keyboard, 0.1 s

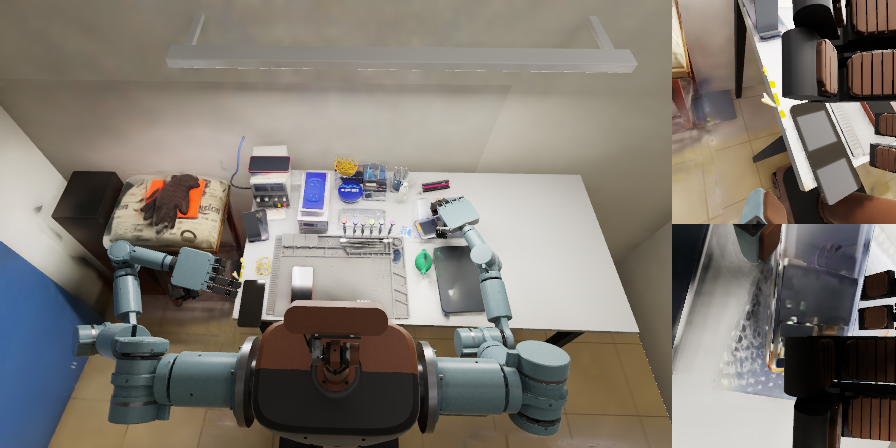R 368 1239 797, 7 100 -2, -12 -1 -99, 78, tips -68 -58 116, -93 -150 119, -69 -160 116, -14 -81 61, 5 -92 53. L -375 1141 511, -4 96 27, 99 0 14, 88, tips -76 64 114, -92 162 114, -70 177 111, -12 82 61, 8 92 53. Camera 1271, -1 84 54, 100 1 0

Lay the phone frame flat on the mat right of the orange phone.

R> r6 x18 L> z3
